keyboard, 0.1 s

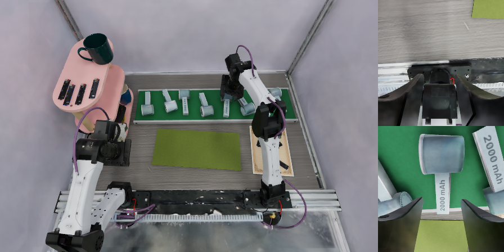R 190 854 653, -1 94 33, 99 6 -13, 56. L -282 780 282, 2 94 34, 100 0 -5, 46. Camera 966, -2 87 49, 100 2 0

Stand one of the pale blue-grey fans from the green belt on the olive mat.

R> f8 w2 x1 L> x1
